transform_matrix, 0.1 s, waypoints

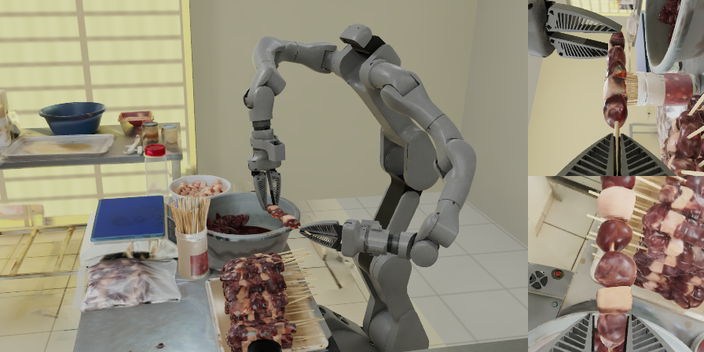R 422 216 234, -3 20 -98, 98 19 1, 29. L 384 404 225, 77 -64 -1, -1 1 -100, 2. Camera 968 1692 905, -32 -88 -34, -94 34 0
right matrix: -0.189 0.981 -0.032 0.422 0.962 0.192 0.196 0.216 0.199 0.006 -0.980 0.234; gripper: 0.029
left matrix: -0.642 -0.005 0.767 0.384 -0.767 0.005 -0.642 0.404 -0.001 -1.000 -0.007 0.225; gripper: 0.002

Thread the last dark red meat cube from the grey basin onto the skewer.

right matrix: -0.177 0.983 -0.036 0.419 0.964 0.181 0.197 0.223 0.200 0.000 -0.980 0.232; gripper: 0.028
left matrix: -0.649 0.000 0.760 0.384 -0.760 0.005 -0.649 0.405 -0.004 -1.000 -0.004 0.224; gripper: 0.000
